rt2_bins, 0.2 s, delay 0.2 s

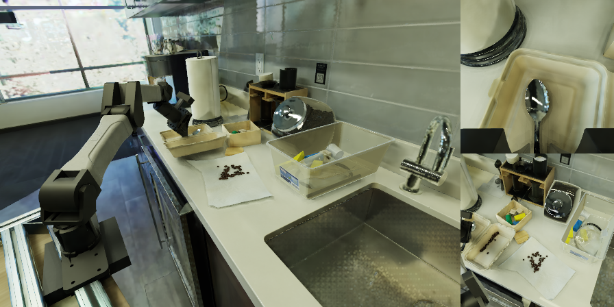R 426 479 24, 65 17 -74, 13 -99 -11, 24. Camera 73 -462 418, 47 76 -45, 83 -56 -6

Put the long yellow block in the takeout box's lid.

0 138 120 150 129 120 135 35
